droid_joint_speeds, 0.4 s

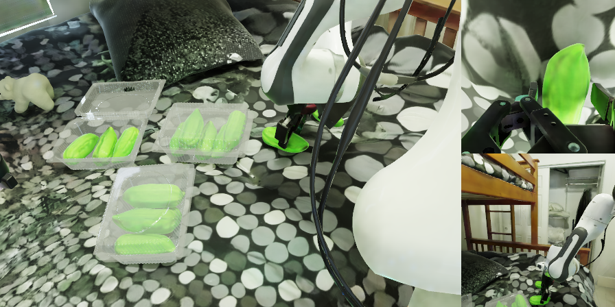R joints -4 35 21 -127 -3 171 -46, 549 205 40, 12 22 -97, -87 50 1, 60. Camera -250 176 724, 72 16 -67, 13 -99 -10

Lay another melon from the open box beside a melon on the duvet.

[-0.13, -0.24, 0.14, -0.08, 0.04, -0.17, 0.01, 0.31]
